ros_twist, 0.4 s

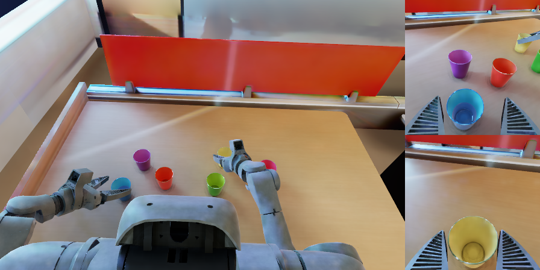R 614 -128 70, 74 20 -64, 26 -96 0, 92. L 407 294 123, 65 -43 -62, -49 -87 8, 106. Camera -84 -17 959, 68 0 -74, 3 -100 3

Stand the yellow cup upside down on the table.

right_twist: {linear: {x: 0.001, y: 0.000, z: 0.022}, angular: {x: 0.00, y: 0.00, z: 0.00}}
right_gripper: {position: 0.081}
left_twist: {linear: {x: 0.029, y: -0.097, z: 0.051}, angular: {x: -0.54, y: 0.16, z: 0.07}}
left_gripper: {position: 0.088}
